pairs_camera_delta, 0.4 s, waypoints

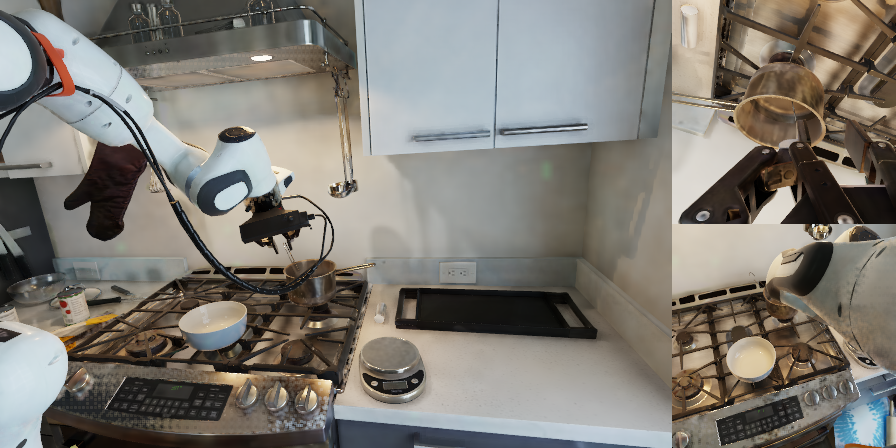R -136 58 965, 16 67 73, -96 27 -4, 33. Camera 587, -8 -96 -25

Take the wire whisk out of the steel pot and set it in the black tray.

position x=-4 y=-10 z=+82 rotation rx=+4.4 ry=-5.8 rz=-3.2 grip=+1
